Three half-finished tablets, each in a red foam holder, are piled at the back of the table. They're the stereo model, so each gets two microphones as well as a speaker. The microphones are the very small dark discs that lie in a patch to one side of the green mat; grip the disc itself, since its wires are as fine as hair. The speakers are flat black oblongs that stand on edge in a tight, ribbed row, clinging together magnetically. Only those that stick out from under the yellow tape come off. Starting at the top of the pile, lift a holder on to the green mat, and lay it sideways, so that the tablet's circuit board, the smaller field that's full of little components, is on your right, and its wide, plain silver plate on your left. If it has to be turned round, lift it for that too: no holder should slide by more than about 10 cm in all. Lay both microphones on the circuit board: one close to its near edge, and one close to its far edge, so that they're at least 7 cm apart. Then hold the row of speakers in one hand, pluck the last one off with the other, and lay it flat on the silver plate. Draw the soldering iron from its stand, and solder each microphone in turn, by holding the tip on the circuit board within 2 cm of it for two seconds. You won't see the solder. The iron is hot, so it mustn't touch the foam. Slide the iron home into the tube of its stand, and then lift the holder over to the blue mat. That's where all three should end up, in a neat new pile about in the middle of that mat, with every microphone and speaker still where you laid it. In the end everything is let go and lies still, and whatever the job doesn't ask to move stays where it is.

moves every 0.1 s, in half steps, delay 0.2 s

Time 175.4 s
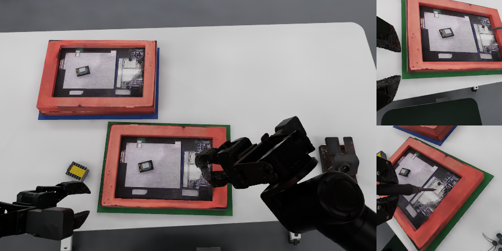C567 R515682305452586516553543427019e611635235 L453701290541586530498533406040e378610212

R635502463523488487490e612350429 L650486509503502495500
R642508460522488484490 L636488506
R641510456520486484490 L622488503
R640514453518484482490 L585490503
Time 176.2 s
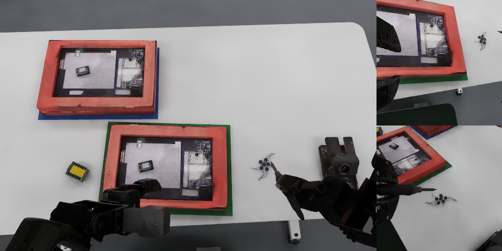C567 R566683293460584537571554455019e631564231 L492698291544584531499535406040e400643221

R640516460518490486490
R623516464515492487490
R604514468512492490490
R573512475508494494490
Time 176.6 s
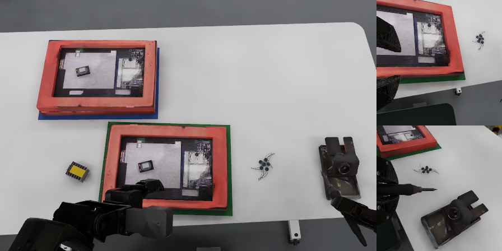C567 R595685286463581547580553471019e626551230 L492698291544584531499535406040e400644222

R553510481505498495490
R523504491e505506489
R506504493
R494502499
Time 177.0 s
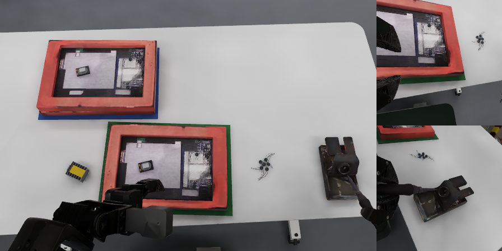C567 R605686283465580549582551474019e626551229 L492698291544584531499535406040e400644222

R494502499
R494502499
R496502499
R496500499
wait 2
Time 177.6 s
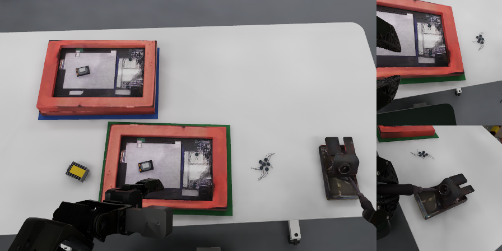C567 R604686283465580549582552474019e627552228 L492698291544584531499535406040e400644222

hold
R497506512500502502490
R495514521501506504490
R493514529505506505490
R494512525503504505490
R497506524
